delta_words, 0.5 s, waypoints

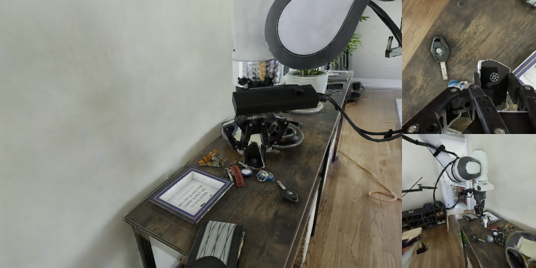R 97 280 449, 1 100 2, -100 1 -6, 36. Camera 396, -3 43 90, 100 8 0

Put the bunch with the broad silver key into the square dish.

R left 14 up 13 near 9 tipnear 1 close 36
